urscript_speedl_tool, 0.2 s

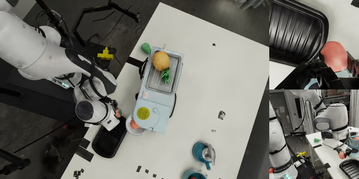R -104 862 64, 22 97 4, 7 -6 100, 40. Camera 947, 0 97 23, 100 0 0

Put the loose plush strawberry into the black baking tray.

speedl(in_tool([0.032, -0.171, 0.013, 0.05, 0.07, 0.41]), a=5)
rq_move(254)
